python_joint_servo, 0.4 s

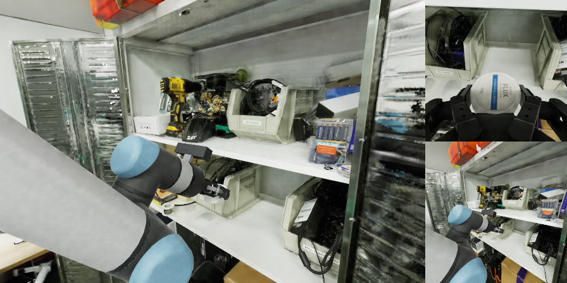R joints -193 -68 120 -196 -79 -8, 681 24 213, 82 0 -57, 0 -100 0, 61. Camera 254 -301 473, 77 60 -21, 60 -80 -3
arm.servo_j([-3.374, -1.191, 2.090, -3.417, -1.381, -0.136])
arm.gripper.move(0.061)

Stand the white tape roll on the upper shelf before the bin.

arm.servo_j([-3.432, -1.399, 2.007, -3.118, -1.334, -0.171])
arm.gripper.move(0.021)
